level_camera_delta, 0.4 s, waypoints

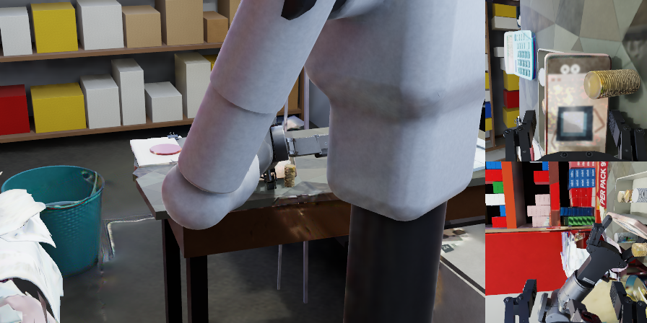R 217 406 1352, -99 12 -12, 12 99 -1, 72. L 54 523 1321, 7 47 88, 16 87 -47, 72. Camera 569, 0 37 93, 100 0 0

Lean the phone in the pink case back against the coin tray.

R500500500500500500501 L502501490499500500501
